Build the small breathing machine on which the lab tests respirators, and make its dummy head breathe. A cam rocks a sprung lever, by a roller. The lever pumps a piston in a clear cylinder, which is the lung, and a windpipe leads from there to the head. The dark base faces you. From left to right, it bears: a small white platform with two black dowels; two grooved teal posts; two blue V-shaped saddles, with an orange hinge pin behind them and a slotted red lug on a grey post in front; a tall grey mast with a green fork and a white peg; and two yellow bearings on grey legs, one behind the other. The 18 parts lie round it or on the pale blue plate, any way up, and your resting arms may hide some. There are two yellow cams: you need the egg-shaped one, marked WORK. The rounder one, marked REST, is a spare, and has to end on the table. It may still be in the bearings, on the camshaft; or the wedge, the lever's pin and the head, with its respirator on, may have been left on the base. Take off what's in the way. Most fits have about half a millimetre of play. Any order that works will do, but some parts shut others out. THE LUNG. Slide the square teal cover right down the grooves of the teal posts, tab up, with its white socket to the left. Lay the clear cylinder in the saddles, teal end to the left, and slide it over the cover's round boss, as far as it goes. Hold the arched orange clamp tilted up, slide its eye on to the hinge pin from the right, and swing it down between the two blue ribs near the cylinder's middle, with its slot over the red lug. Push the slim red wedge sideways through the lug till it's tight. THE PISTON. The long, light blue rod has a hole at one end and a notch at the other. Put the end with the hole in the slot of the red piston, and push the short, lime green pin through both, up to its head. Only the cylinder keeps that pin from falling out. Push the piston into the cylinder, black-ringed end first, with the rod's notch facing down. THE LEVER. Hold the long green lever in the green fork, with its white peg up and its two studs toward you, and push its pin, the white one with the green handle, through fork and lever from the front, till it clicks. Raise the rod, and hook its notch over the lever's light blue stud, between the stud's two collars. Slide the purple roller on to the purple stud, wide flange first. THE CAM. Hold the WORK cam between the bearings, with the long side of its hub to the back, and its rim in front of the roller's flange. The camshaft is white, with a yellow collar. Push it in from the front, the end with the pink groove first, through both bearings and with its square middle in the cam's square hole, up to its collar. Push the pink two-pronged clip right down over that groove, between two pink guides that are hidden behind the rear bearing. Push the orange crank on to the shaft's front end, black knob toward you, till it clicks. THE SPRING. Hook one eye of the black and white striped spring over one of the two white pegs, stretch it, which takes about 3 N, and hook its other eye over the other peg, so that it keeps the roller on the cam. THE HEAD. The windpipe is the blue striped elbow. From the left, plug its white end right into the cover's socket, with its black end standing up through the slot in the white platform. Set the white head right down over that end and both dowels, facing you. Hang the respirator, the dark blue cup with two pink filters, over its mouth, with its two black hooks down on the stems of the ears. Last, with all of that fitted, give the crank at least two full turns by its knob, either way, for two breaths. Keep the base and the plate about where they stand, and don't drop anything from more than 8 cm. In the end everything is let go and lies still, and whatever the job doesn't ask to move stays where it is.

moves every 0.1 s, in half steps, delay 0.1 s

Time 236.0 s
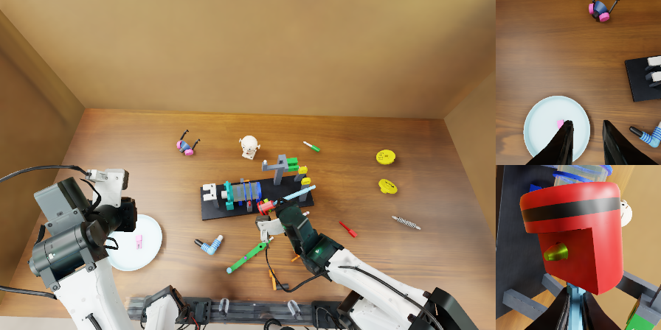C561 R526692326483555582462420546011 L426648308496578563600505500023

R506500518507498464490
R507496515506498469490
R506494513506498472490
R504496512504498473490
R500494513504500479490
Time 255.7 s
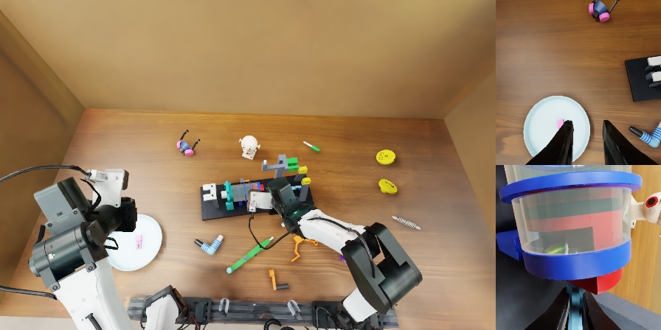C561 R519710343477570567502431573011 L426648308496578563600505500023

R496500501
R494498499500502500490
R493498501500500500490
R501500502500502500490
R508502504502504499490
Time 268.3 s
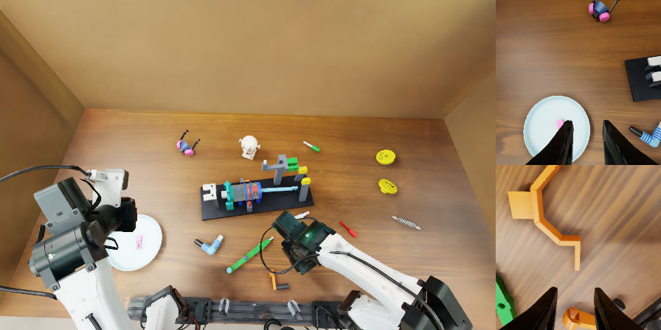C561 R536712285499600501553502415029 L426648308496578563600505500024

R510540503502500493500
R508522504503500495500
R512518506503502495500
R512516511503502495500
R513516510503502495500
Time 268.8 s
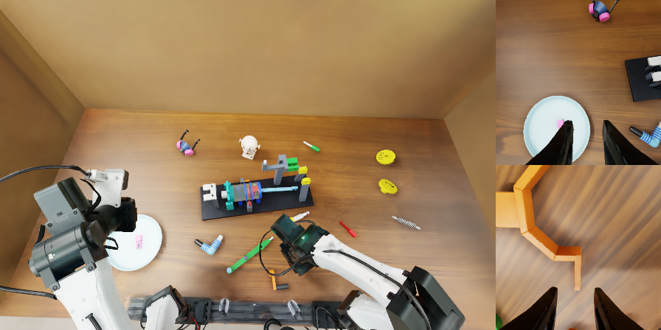C561 R536718284500600501553501415029 L426648308496578563600505500024

R515516509503502495500
R514514512503502495500
R514512512503502495500
R509510508
R507510505502500496500
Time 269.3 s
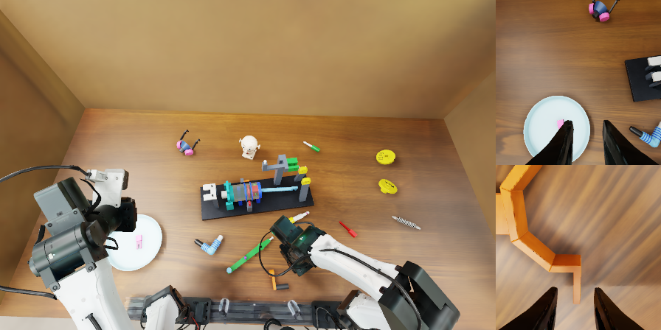C561 R536721284500600501553501415029 L426648308496578563600505500024

R507508505
R507506505502500496488
R507502505503500498488
R507500505503500498493
R507500505
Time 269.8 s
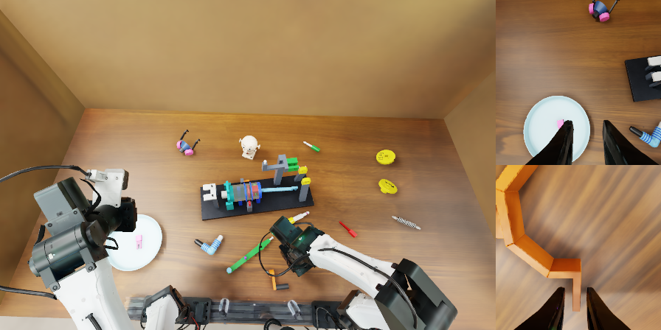C561 R536722284500600500553500415018 L426648308496578563600505500024

R506498508
R505498506
R505498506503500498494
R504498505502500499494
R504498505
hold
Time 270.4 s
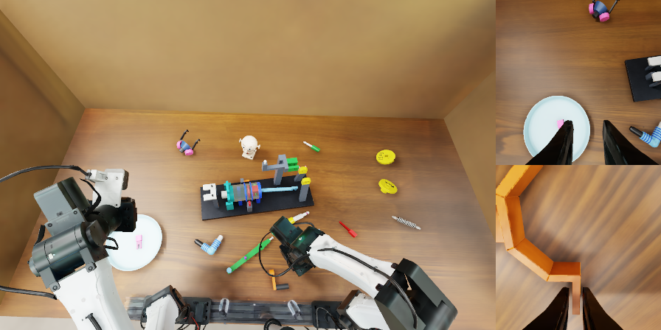C561 R537722285501600501553500415012 L426648308496578563600505500024

hold
hold
R500498503500502500487
R498500501500502500487
hold
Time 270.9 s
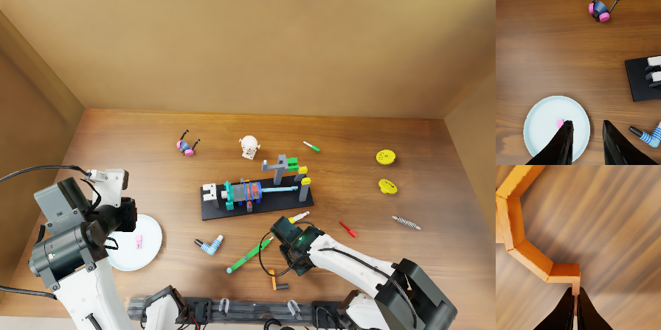C561 R537722285501600501553500415004 L426648308496578563600505500024

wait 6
R492470509504500505496 L513498507502508499500
R484442515508500507496 L526496513503516498500
R477430523512500511496 L530494515502520496500
R471418528516496520496 L541490519503528498500
R476414521513492523496 L548482518507536499500
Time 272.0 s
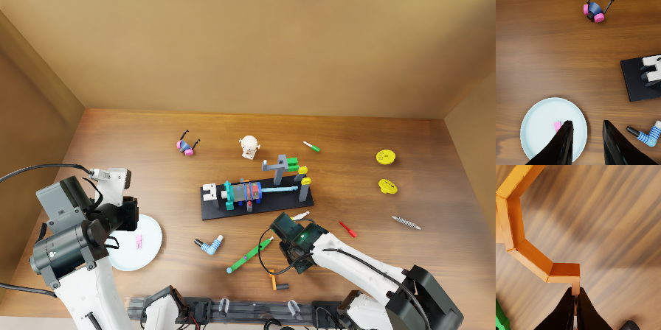C561 R535715286499600504553504415004 L428648309499578563600504496024

R481428515511492520496 L542478515508532501500
R468426518512486528496 L548474516511538501500
R460424514513480536496 L555474518511544501500
R465436510509480531496 L548478516510536503500
R460436514513476533496 L551478513511540501516
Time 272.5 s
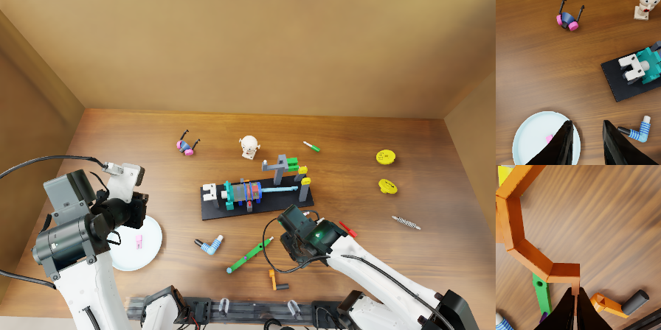C561 R532702291485598512554518418004 L435646312512576564597504477024

R454436519516474536496 L557476514511544501516
R450428524521470542496 L565474515513552500508
R446422528525468544496 L570474514513554500500
R451434521522466541496 L571474510514556499500
R455444518523464538496 L571474510516556500500
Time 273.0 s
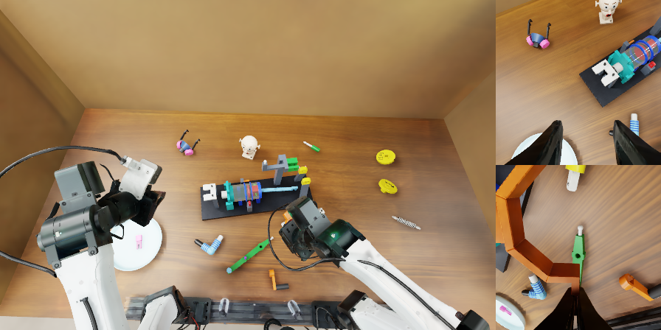C561 R525691296462590521558540429004 L446644314531574560587505450039

R460454514523464535496 L572474507517556499500
R465462507522462534496 L571474505516556498500
R467464506523462533496 L570474501516554498500
R468464505526462530496 L570474501518554496500
R469458506529462530496 L572474497519554495500
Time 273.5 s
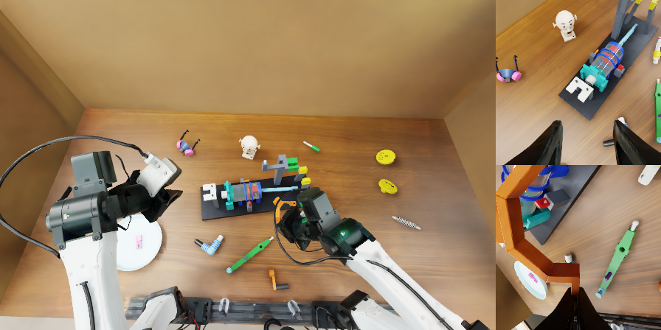C561 R519684303442576527557563447004 L458642315549570552567507426039

R472456504531462529496 L572474497518556494500
R476456501532462528496 L570474495519556492500
R476456499536462525496 L570472495521554491500
R479454493537462524496 L571472492521554488500
R481454492537462524496 L571470490521554488500
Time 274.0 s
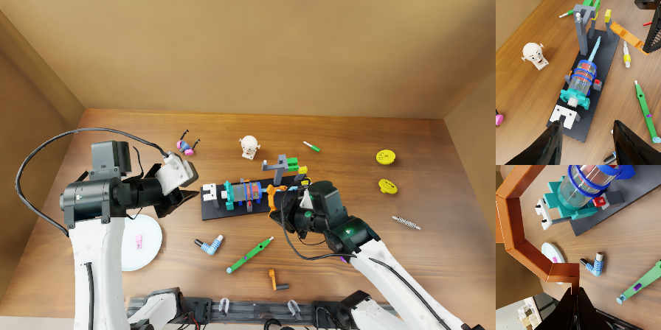C561 R515676309426559531552580472004 L470640315566565538542511410039

R484454487539462523496 L571470490523552487500
R485454484540462522496 L571470490524552486500
R487452477542464520496 L571470490526552484500
R487450474543464519496 L572470491528550483500
R490450467543464519496 L575472489529548485500
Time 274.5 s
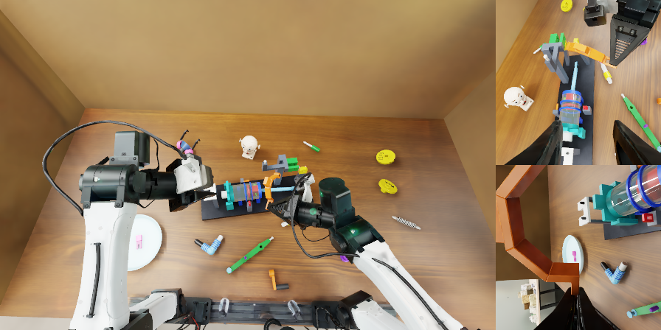C561 R513668311416543532545589498004 L481638314578558524517518403039

R491452466541464516496 L576472486529546485500
R493468465530472512496 L557474488523534487500
R488476466524472511496 L547472488523526490500
R487482464520474509496 L543470489524520491500
R487486467517474509496 L540472486521518491500
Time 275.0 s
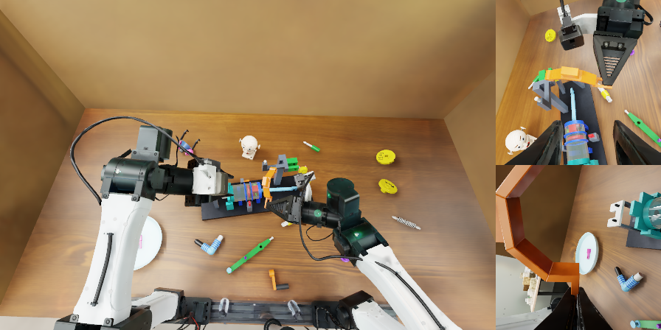C561 R512661309409530527536591522004 L491636313585551514497532405039

R491490469516478508496 L533480484512514493500
R492490471513482507496 L530488484506510495500
R496492472511484504496 L527496486503506495500
R497490474511486504496 L524502486
R497486474512486506496 L522508485495502497500
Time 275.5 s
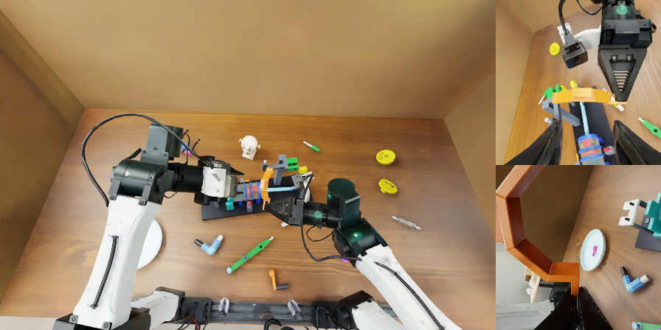C561 R511659308406526523532590530004 L497634313587548514492541409039

R497486474512486506496 L521510488494502499500
R499486476512486506496 L517510489494502499500
R497492477508488504496 L513508490
R498492478508490504496 L507506489
R499492480508490504496 L507504489
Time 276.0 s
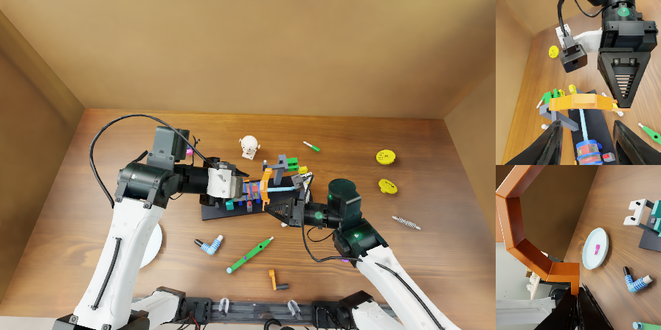C561 R511658307405524522531589533004 L499634313587547513492540409039

R499492480508490504496 L507504489
R498494481508490504496 L507504489
R499496486505492503496 L504502492
R500498490 L502502496
R501500494
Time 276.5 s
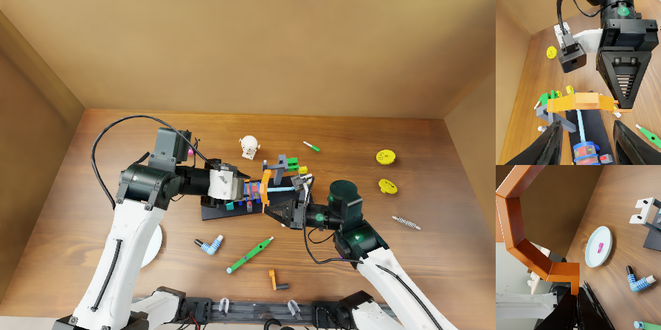C561 R510657305404522518528589536004 L500635312587547512492539408039

hold
hold
hold
hold
L516510498502498499500
L530520496500496497500
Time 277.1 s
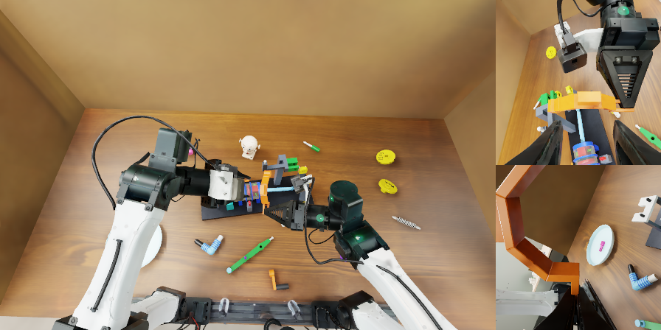C561 R510657304404522518527589537004 L501635312588546513491542409039

L525520493496494498500
L519520498490494500500
L519518505493494501500
L517514505494496502500
L512516506492496503500
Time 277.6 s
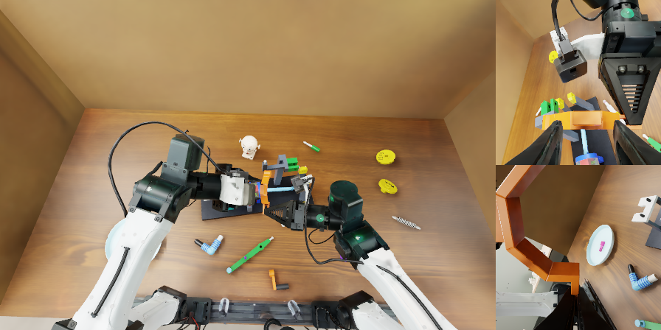C561 R510657304404522518527589537004 L507638312588545514493542409039

L509516508494496502500
L512518511494496502500
L510522510492498503500
L509518511492498503500
L509514508496498501500
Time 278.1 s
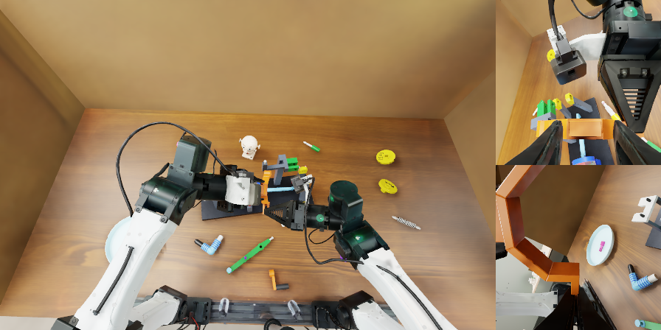C561 R510657304404522518527589537004 L509640312588546514493540409039

L512508506498498501500
L508508504498498501494
L502504503498498501494
L500506503
L500504503
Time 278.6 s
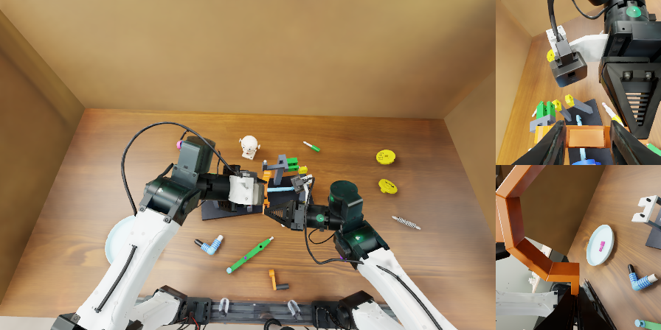C561 R510657304404522518527589537004 L510640312588545514494540409034

L500504503
hold
L500502503500500500494
L500502503500500500494
hold
hold
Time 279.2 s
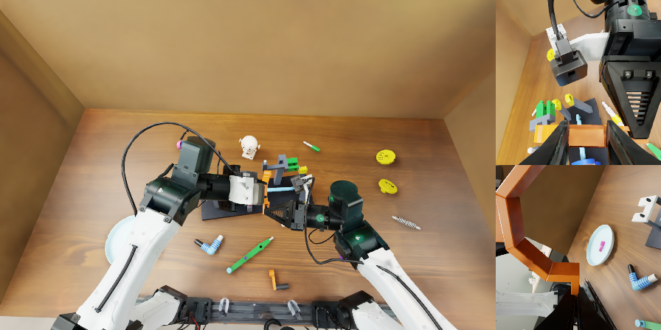C561 R510657304404522518527589537004 L510641312588546514494540409029

hold
hold
L500502503498500501482
L500502500498500501482
L500502500498500501489
L500500500498500501489
